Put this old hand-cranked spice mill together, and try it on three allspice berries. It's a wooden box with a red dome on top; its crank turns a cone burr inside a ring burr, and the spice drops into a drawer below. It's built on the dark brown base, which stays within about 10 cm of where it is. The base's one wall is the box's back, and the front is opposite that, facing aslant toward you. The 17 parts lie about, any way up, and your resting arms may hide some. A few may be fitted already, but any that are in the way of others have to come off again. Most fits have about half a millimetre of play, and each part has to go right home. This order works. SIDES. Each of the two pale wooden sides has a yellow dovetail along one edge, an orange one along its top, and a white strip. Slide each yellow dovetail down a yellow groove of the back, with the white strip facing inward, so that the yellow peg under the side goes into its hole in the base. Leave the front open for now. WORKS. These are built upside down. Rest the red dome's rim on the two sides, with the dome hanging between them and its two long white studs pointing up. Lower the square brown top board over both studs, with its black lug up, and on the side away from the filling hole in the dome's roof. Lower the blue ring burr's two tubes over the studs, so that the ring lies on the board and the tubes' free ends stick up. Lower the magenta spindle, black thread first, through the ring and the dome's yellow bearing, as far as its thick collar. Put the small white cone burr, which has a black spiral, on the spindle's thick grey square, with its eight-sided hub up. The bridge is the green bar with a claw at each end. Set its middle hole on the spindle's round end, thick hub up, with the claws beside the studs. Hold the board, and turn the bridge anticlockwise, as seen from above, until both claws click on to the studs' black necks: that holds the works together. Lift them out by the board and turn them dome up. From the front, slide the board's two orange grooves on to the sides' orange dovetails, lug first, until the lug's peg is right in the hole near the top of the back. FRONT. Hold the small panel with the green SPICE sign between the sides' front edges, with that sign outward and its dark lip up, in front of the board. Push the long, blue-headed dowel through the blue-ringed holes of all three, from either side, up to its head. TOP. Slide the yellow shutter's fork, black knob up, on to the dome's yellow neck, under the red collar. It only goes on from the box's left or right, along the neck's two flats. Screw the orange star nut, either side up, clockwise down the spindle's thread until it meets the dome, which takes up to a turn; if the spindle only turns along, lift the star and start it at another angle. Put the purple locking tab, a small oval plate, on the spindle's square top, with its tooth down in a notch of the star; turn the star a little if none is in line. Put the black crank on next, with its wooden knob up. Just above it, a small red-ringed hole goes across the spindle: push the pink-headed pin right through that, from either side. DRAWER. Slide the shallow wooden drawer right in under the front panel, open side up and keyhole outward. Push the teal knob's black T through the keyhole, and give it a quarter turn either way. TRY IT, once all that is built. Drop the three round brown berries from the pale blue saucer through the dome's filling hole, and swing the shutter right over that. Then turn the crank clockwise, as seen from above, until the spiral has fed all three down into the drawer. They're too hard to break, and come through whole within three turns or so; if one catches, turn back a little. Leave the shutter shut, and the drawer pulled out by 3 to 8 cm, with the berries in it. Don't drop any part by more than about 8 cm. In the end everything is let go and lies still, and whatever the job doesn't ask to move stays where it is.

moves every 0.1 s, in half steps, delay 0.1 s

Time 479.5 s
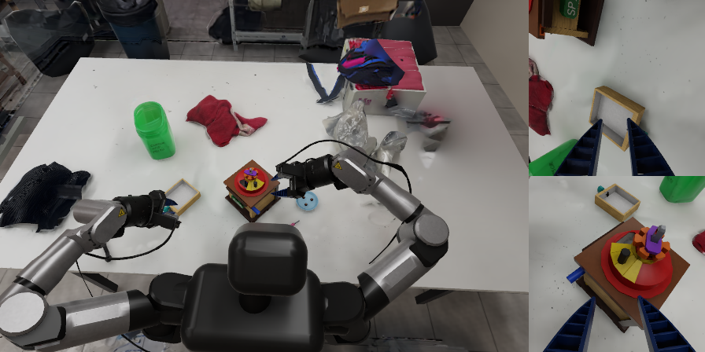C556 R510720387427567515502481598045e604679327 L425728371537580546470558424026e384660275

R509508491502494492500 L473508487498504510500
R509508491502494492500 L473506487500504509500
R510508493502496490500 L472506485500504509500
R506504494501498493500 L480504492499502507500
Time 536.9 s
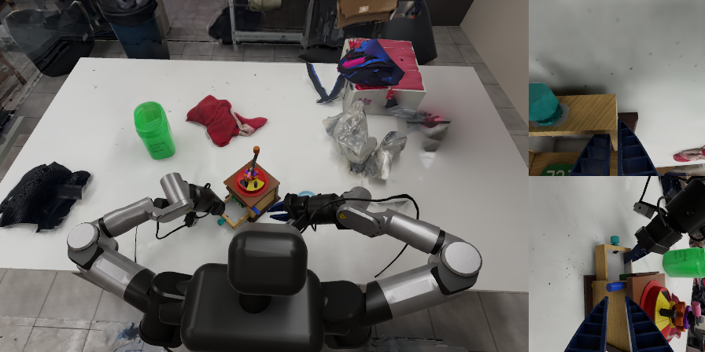C556 R507724364422559521456424549018e615674307 L464754389535587535430500571006e385697328

L506500508
L506500508
L505500504
L503500505
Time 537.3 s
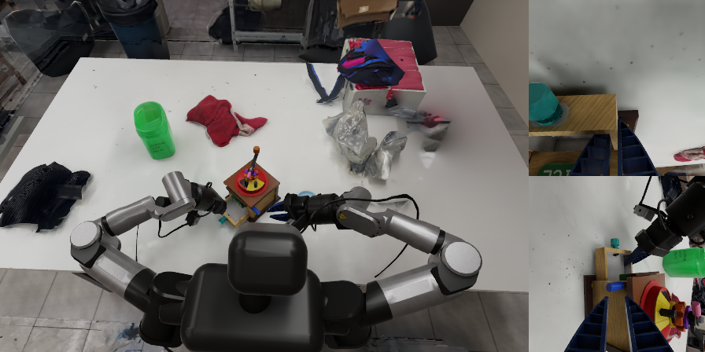C556 R507724364422559521456424549018e615674307 L465754390535587535430500571006e386697329

L506500506
L506500508
L506500508
L505500504
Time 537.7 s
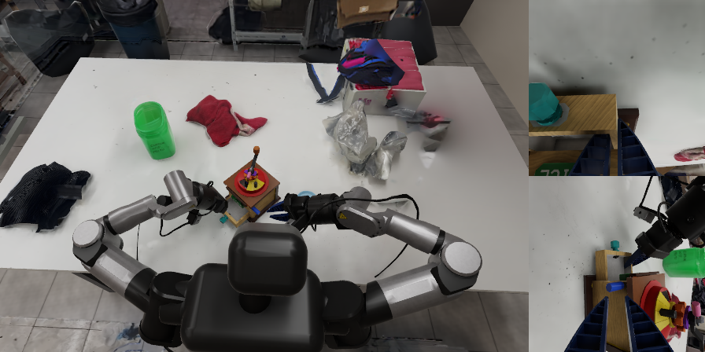C556 R507724364422559521456424549018e615674307 L466754392535587535430500571006e387698330

L503500505
L506500506
L506500508
L506500508
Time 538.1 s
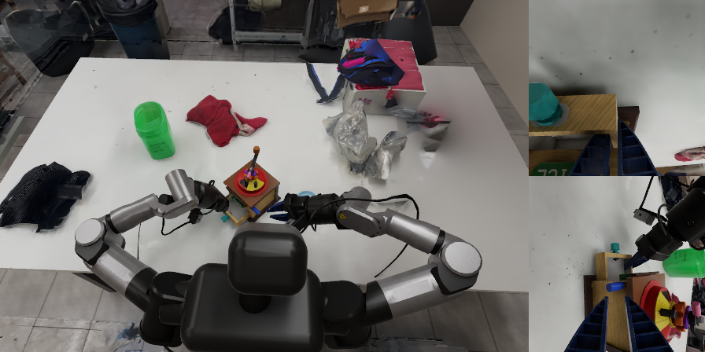C556 R507724364422559521456424549018e615674307 L467754393535587535430500571006e388699331

L505500504
L505500504
L506500506
L506500508
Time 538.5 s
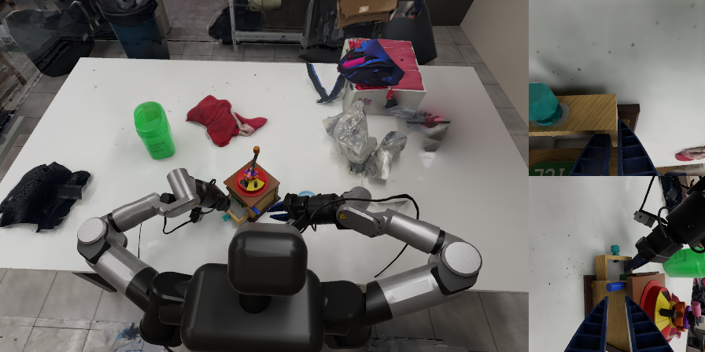C556 R507724364422559521456424549018e615674307 L468754393535587535430500571006e389699333

L506500508
L506500506
hold
hold
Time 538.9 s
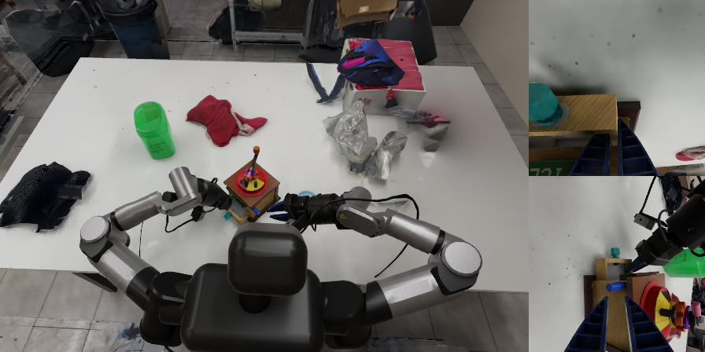C556 R507724364422559521456424549018e615674307 L469754395535587535430500571006e390700334

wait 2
L498500501500502500514
L498500501500502500510
L500500500500500500507
hold
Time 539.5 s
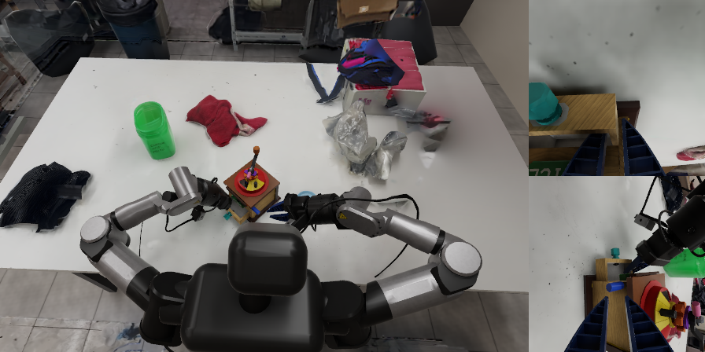C556 R507724364422559521456424549018e615674307 L469755395535587535430500572015e390700334

hold
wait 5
L491474487499498498500
L481448474496498497500
L481454474495496496484
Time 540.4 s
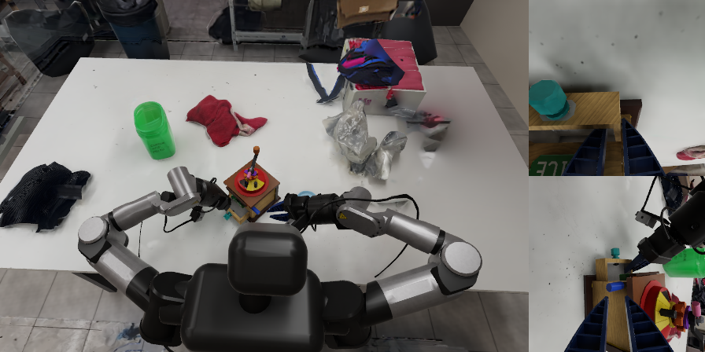C556 R507724364422559521456424549018e615674307 L468752393536587534430501571015e389698333

L488476477495496496484
L491488475494496497495
L491486475493496495500
L491486475493496495500
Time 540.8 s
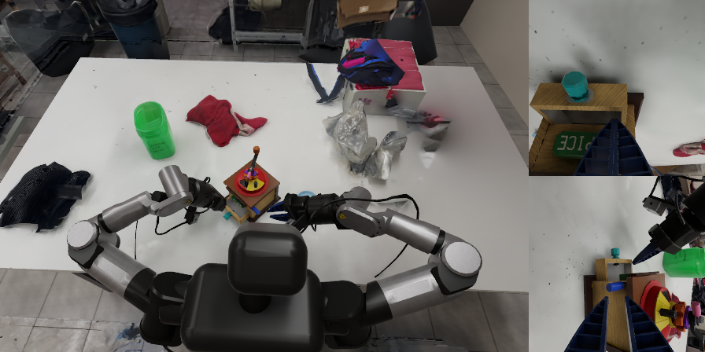C556 R507724364422559521456424549018e615674307 L466746387538587532428506570000e386694329

L492490481495498496500
L494500480495498496500
L494508476493496495500
L494512472491496496500
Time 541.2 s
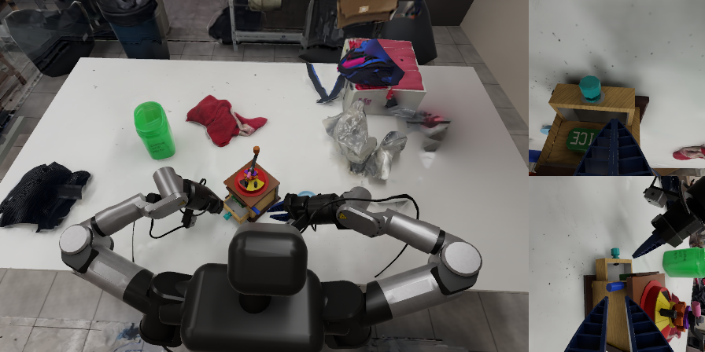C556 R507724364422559521456424549018e615674307 L465745383540587529428511568000e383691325

L495512473493496495500
L495512473492496493500
L492514472490496494500
L493510483495496498500
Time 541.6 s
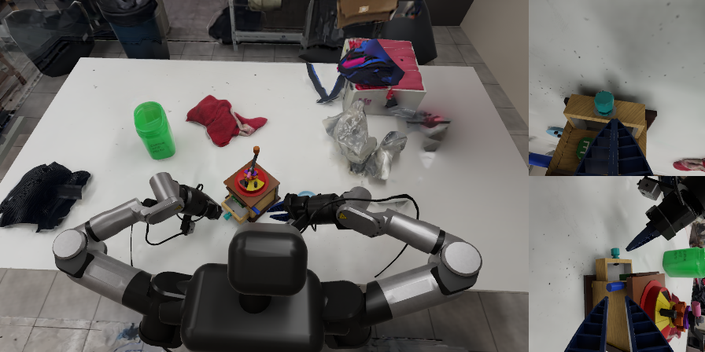C556 R507724364422559521456424549018e615674307 L464747378543587525427517566000e381690321

L498514488496496497500
L503520489495498496500
L500528487492496498500e498518496
L501526488492496498500
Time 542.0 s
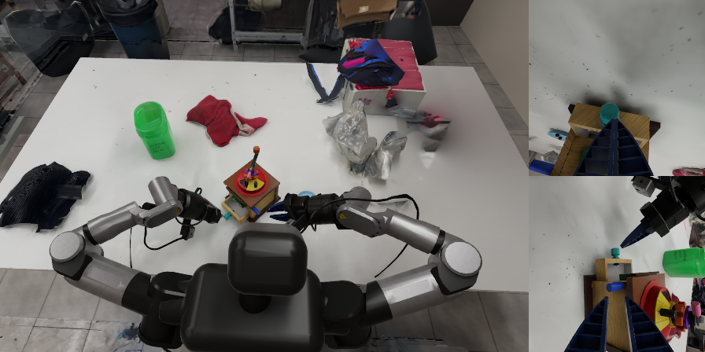C556 R507724364422559521456424549018e615674307 L464751375544587523426522563000e380690319

L508518498
L514510509
L514508513
L510506510
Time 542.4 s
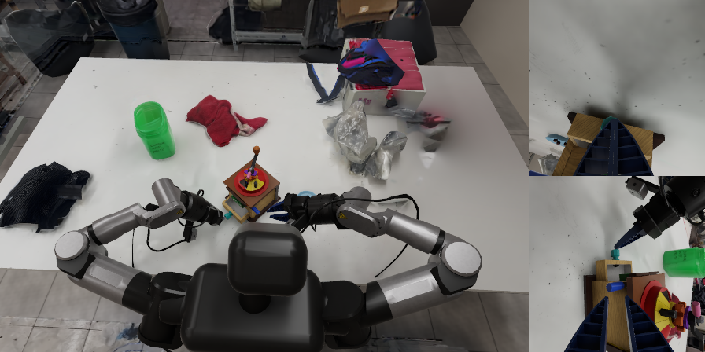C556 R507724364422559521456424549018e615674307 L466754375545587521425524562000e381694321

L510504510
L510502510
L510500510
L507500510
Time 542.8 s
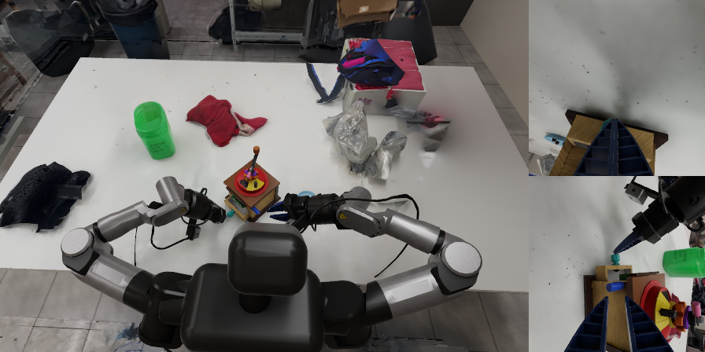C556 R507724364422559521456424549018e615674307 L468754376545587521425524562000e382696324

L507500510
L507500510
L504500507
L504500507
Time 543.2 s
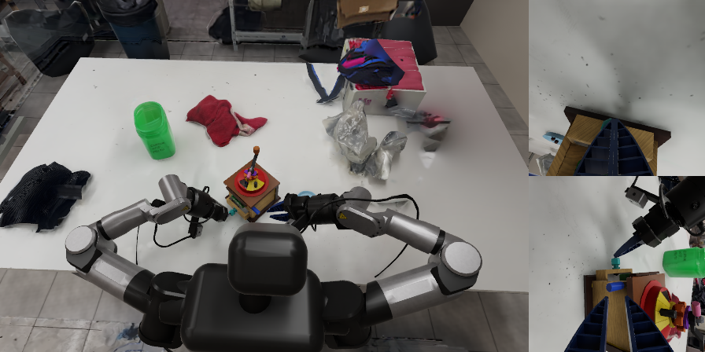C556 R507724364422559521456424549018e615674307 L469754378545587521425524562000e384698326

L504502507
L506502508
L506502508
L506500508
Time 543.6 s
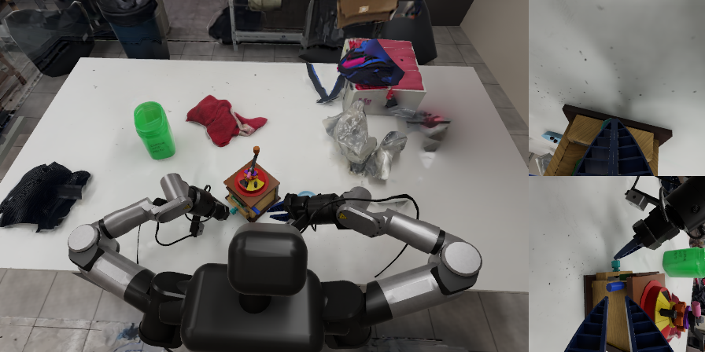C556 R507724364422559521456424549018e615674307 L470754379545587521425524562000e385698327

L504500507
L504500507
L506502506
L506502508
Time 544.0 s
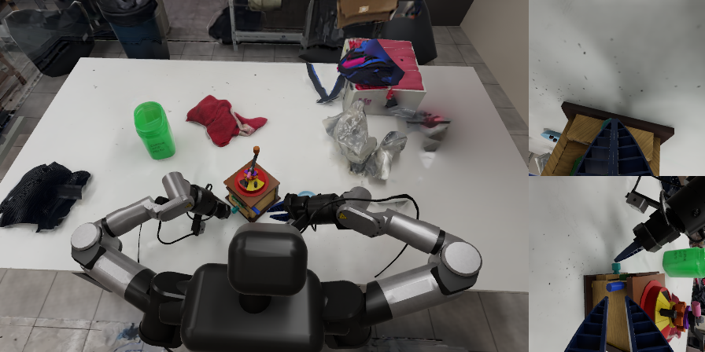C556 R507724364422559521456424549018e615674307 L472754380545587521425524562000e386699329

L504502507
L500500504
hold
hold
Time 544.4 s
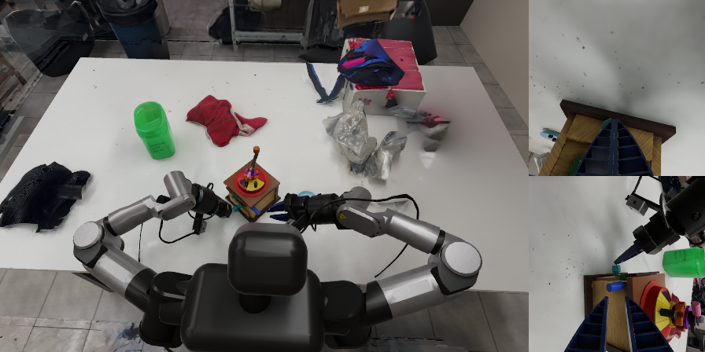C556 R507724364422559521456424549018e615674307 L472754381545587521425524562000e387700330

hold
L502502504
L505500504
L505500504
L506500506
L506502506
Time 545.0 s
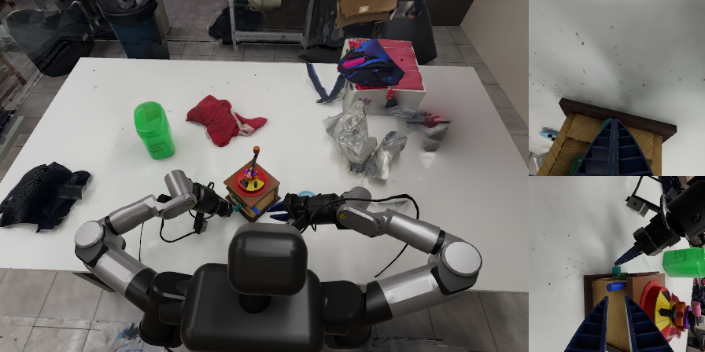C556 R507724364422559521456424549018e615674307 L473754382545587521425524562000e387700331

L505500504
hold
hold
hold
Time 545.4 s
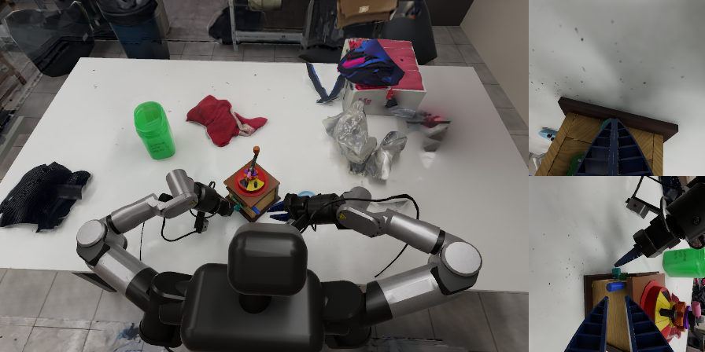C556 R507724364422559521456424549018e615674306 L474754383545587520425524562000e388700331

hold
R512500496 L496496497
R523500492 L492492493
R529502491 L489488488499498498500
R528502489 L490488485
R528500489 L488488486
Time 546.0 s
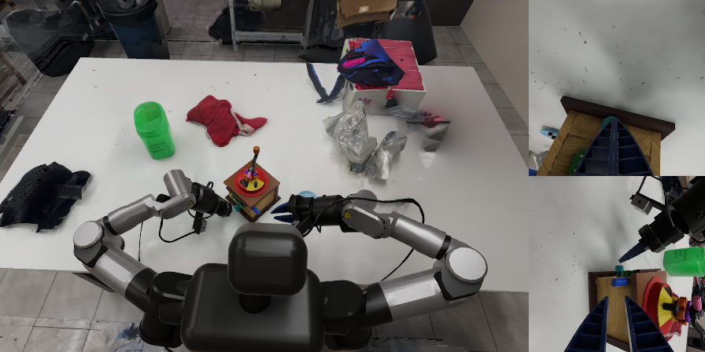C556 R511725363422559521456424548018e616673302 L472753381545587521425525561000e387699330

R528500489 L488486486498498501500
R528500489 L488486486
R527502490 L491490487
R527500490 L493490486499496498500
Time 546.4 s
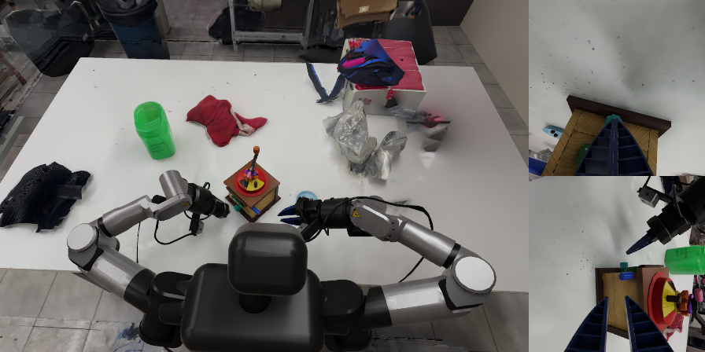C556 R516725360422559521456424548018e616670296 L470750379545587521424525560000e385696327

R528500489 L493492483496494497500
R529502491 L492490484496494497500
R531502490 L494490485496494497500
R531502490 L494490485496494500500
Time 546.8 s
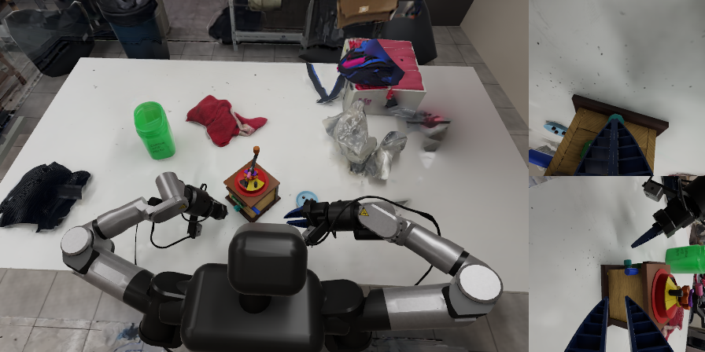C556 R521724359422559521456424548018e616668291 L469749377545587521422527557000e383694325

R531502490 L493492483496494500500
R529502491 L493490483497494499500
R528502492 L494492485496494497500
R528502492 L497494486496492497525
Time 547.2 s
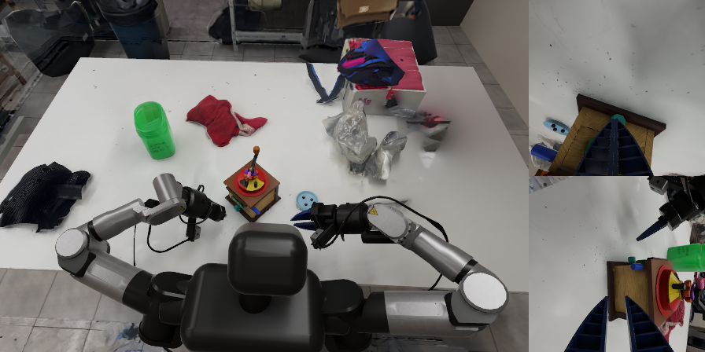C556 R527724356422559521456424548018e616665284 L468747374545587521420529552000e382692322

R529502491 L497496486496492497525
R529502491 L497496486496492497518
R529500491 L497496486495492498500
R529498491 L499496485495492498500e496498493
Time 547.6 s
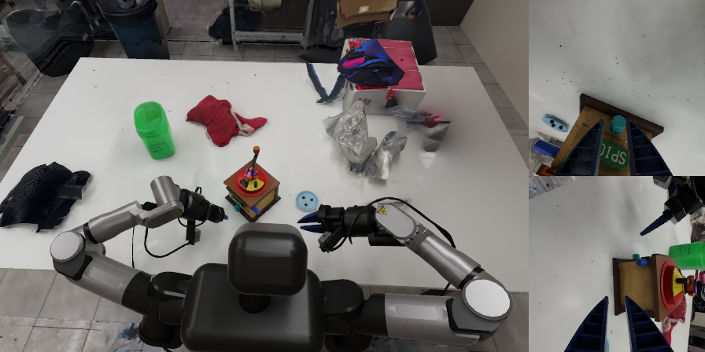C556 R532725354422559521456424548018e615663280 L467746371545587521417532546024e381690320

R529498491 L499494485495492498500
R529500491 L496496484496492500500
R528500492e490484485 L497498486497492499500
R517498498e492486493 L499496480494486497500
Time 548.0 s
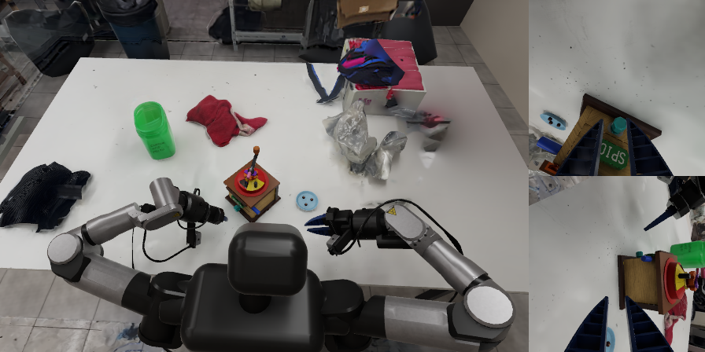C556 R538725352422559521456424548018e614661276 L467745369545587521415535539024e380688318

R507502501 L501492472488478495500
L501492472488480495500
L507492474488478495500
L509492475486472494500
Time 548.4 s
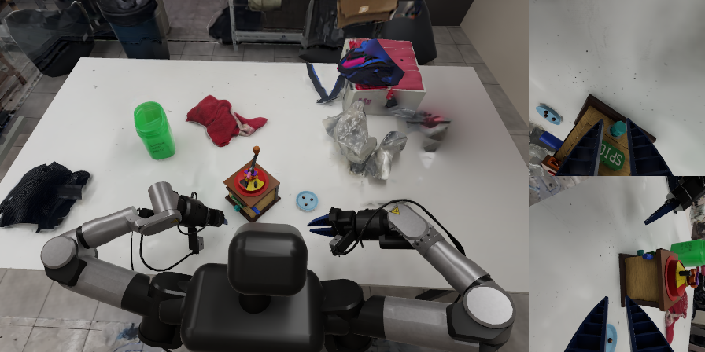C556 R539725352422559521456425549018e613660275 L467744364545587521411541523024e379685316

L509494482491482496500
L510494485491482496500
L518492483487472493500
L513496486492482498500
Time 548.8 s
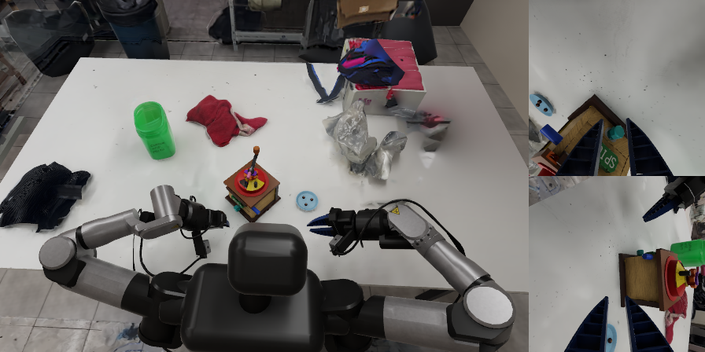C556 R539725352422559521456424549018e613660275 L469742361545587521411546502024e379684316

L517498489492484498500e506518520
L523498488487476493500
L521496489493484495500
L520498494492484498500
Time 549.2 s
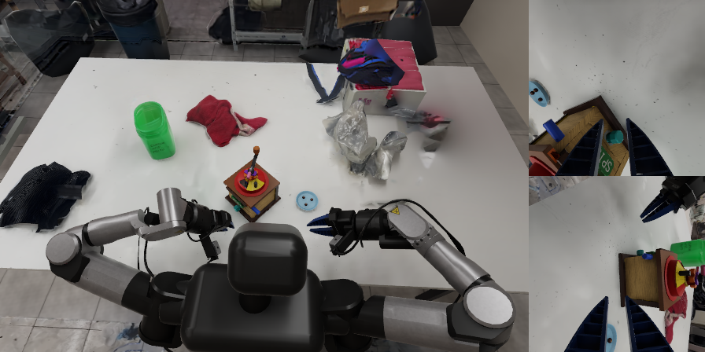C556 R539725352422559521456424549018e613660275 L473741359545587522414549485024e381687320

L524498494488478495500
L524498494490482494500
L522500495491482496500
L526500498489480497500
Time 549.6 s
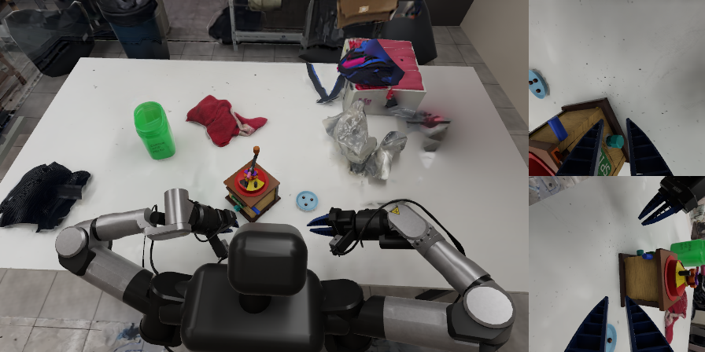C556 R539725352422559521456424549018e613660275 L478741358545586522420550468024e384689326

L528500497491482496500
L527500499490480494500
L528500501488480495500
L530500500489480497500
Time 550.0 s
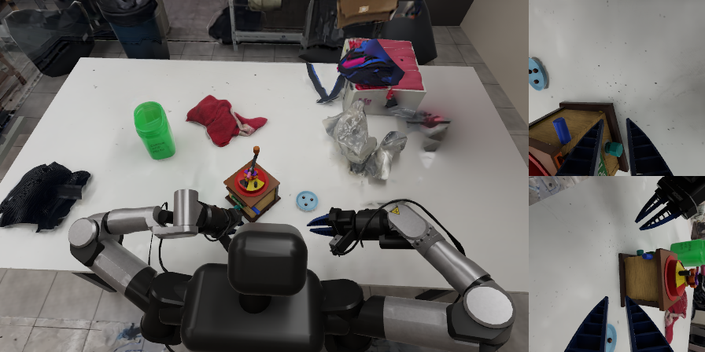C556 R539725352422559521456424549018e613660275 L483741358545587522428550452024e388692332

L519500501495488498500e515484515
L517500502494490497500e513480511
L519500506491482496500
L528500501490480494500
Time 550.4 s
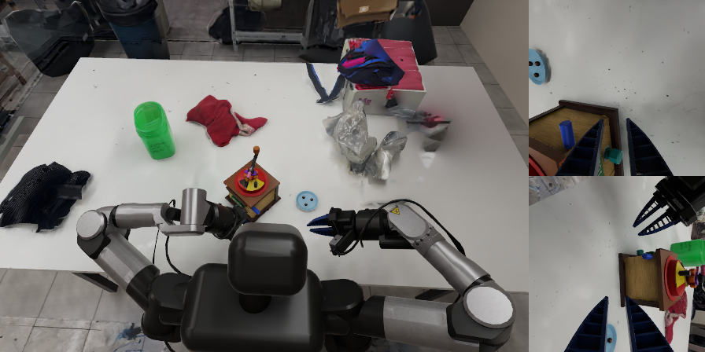C556 R539725352422559521456424549018e613660275 L488741359545587523436549441024e393691337

L519502501494486497500
L519502501495488498500
L522502504492482498500e524482519
L529500503491482496500e525478518
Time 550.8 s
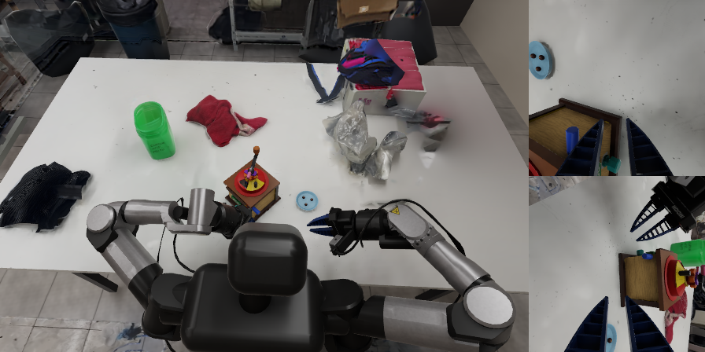C556 R539725352422559521456424549018e613660275 L493741359545587523445547430024e397691341

L518500504494488497500
L521502505494488497500
L524502507491482496500
L528502506491480496500e527484517
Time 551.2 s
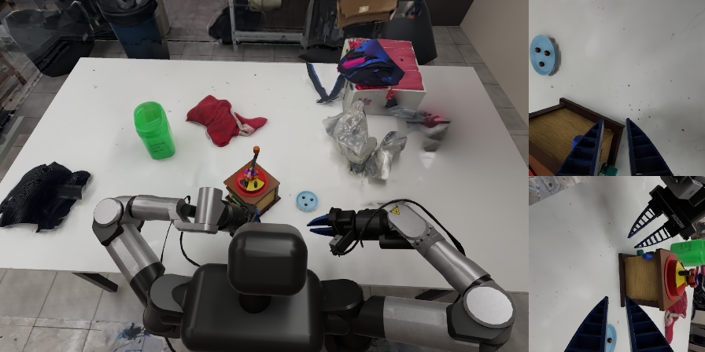C556 R539725352422559521456424549018e613660275 L498741360545586523456544422024e402689345

L521502505494486497500e519478510
L521502505494488497500
L524502507491484496500
L527502508491482496500
